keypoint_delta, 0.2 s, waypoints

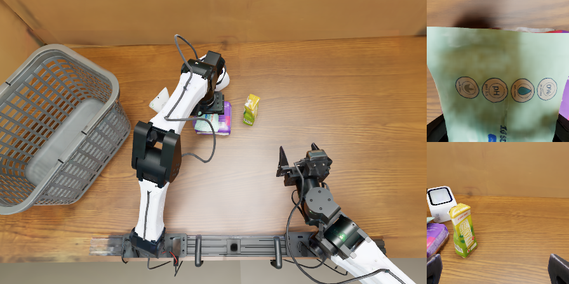R 202 701 221, -10 17 98, 99 0 10, 84. L -50 824 395, 1 100 4, 100 -1 -2, 70. Camera 899, -4 94 33, 100 4 0

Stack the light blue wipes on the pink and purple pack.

R500500500495500499504500501 L499503501493502499502499499
